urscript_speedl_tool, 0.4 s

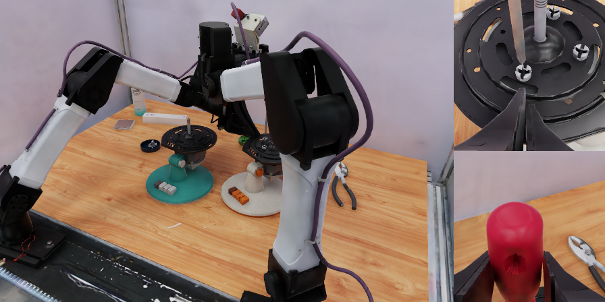R 104 270 789, 75 1 67, 67 -1 -75, 28. L 73 433 805, 83 13 -54, -55 2 -84, 0. Camera 585, 0 52 85, 100 -1 0

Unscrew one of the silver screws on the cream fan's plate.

speedl(in_tool([-0.001, -0.001, -0.002, 0.00, 0.00, 0.00]), a=5) # right
rq_move(255) # right
speedl(in_tool([0.000, 0.000, 0.000, 0.00, 0.00, 0.00]), a=5) # left
rq_move(255) # left
